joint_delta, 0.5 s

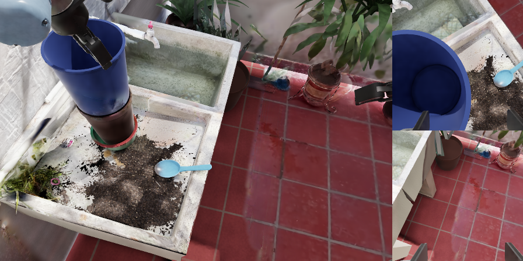R joints -73 -54 -113 -77 80 15, 376 -377 421, 48 -3 -88, -2 -100 3, 87. L joints -79 -84 -82 -91 81 61, 522 232 454, 25 -11 -96, -76 -64 -12, 87. Camera 1 42 884, 57 -4 -82, -7 -100 0

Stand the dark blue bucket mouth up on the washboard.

R500500500500500500501 L492493452550500492458
